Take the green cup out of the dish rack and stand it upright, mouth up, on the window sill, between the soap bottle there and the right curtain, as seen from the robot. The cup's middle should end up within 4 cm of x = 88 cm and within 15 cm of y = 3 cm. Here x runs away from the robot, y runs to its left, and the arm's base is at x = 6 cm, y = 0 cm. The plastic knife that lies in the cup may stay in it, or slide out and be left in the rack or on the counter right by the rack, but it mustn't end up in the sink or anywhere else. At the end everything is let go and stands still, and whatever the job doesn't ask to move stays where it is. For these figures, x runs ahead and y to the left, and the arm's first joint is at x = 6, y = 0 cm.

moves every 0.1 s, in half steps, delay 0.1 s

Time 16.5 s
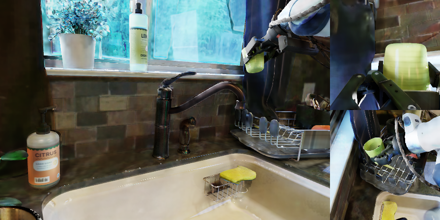C511 R580491462472565571406496468067e638424314

R432466513530488507490
R449478507522492505490
R458478506519492506490
R467476508517494504490
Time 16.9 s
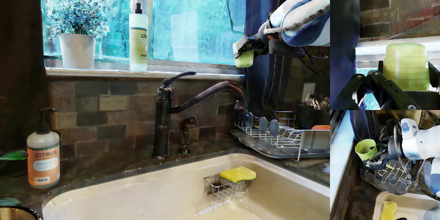C511 R571487464466554577408497462067e635424318

R468474510517494504490
R468476510516494503490
R474480509514496502490
R477482509514496502490
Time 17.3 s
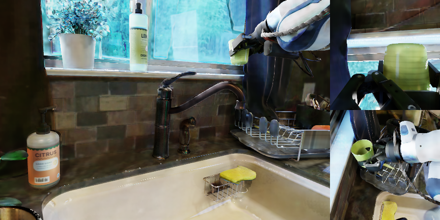C511 R567484465463548580409497459067e633425320

R478482507513496500490
R479482509513496500490
R482480509513496500490
R488484505511496499490
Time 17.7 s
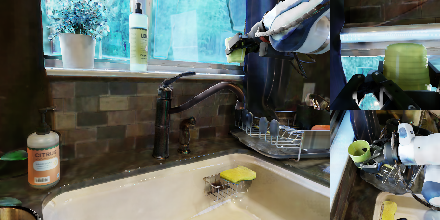C511 R564483466461543581409498458067e631426322

R492486504507496498490
R496488502507498498490
R497488500505498497490
R496490499
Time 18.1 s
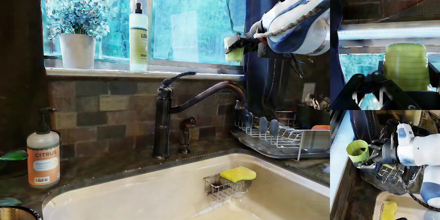C511 R563483466461542582409498458067e631426323

R496490499
R496492499
R500494500
hold
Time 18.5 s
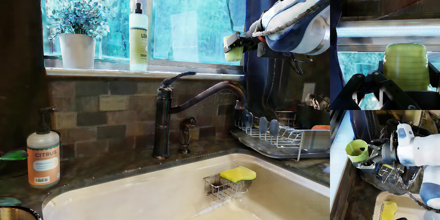C511 R562481466461541582410500457067e631426323

hold
hold
hold
hold
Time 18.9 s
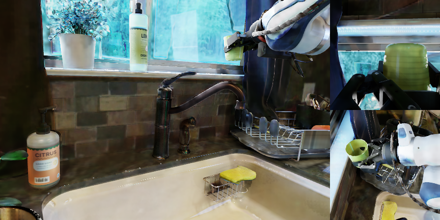C511 R562481467461541583410501457067e630426323

R480504520502498501490
R461508543505498504490
R448512558505496504490
R436520572506496505490
R430524580509496505490
R431522578509496505490
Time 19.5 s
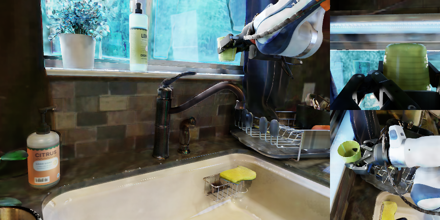C511 R556482473459538583410500456067e627429330

R434526572509496505490
R439528563509496505490
R446526554507496504490
R458518540506496502490
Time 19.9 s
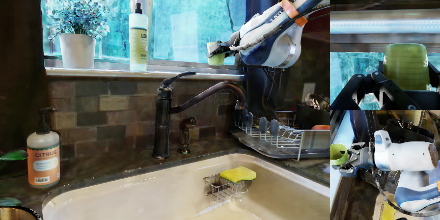C511 R549487482457534584411500455067e622435340

R465518528
R473518519
R476520513
R478520510
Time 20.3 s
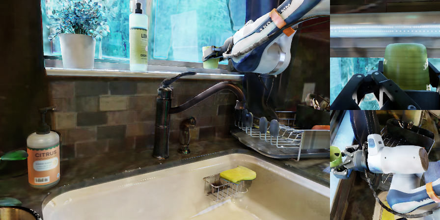C511 R545490486457533584411499454067e619439346

R479516506
R482514503
R485514503
R486516501
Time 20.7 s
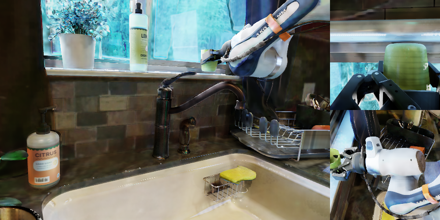C511 R544493488456533584411499454067e618440348

R487516500
R487512500
R488508498
R488502498
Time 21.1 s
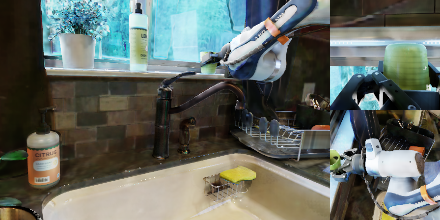C511 R544495488456532584411499454067e617441349

R488502498
R488502498
R488502498
R490502497
R493502499
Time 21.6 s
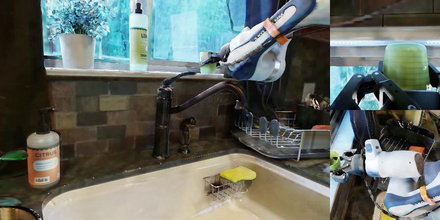C511 R543495488456532584411499454067e617442349

hold
hold
hold
hold
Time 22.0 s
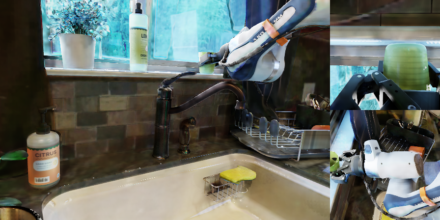C511 R542495488456532584412501453067e616442349

hold
hold
hold
R501502498499500502522
R501502498499500502522
